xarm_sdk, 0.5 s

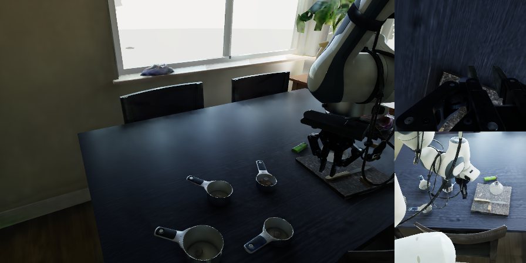R 506 -64 86, -3 3 -100, 97 24 -2, 24. Camera 186 513 483, 79 -42 -45, -47 -88 0
arm.set_servo_cartesian([506.3, -63.7, 86.4, -178.7, -2.2, 103.8])
arm.set_gripper_position(227)

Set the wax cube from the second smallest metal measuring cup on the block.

arm.set_servo_cartesian([480.3, 27.1, 95.4, -180.1, -0.7, 120.7])
arm.set_gripper_position(221)
